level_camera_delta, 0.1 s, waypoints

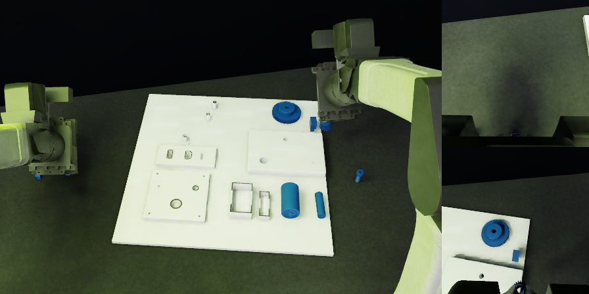R 201 629 627, -4 74 67, 100 -1 7, 12. L -302 698 559, -1 76 65, 100 0 2, 31. Camera 717, 0 75 66, 100 0 0

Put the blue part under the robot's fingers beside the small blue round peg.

R550499480505513501488 L500500500500500500501
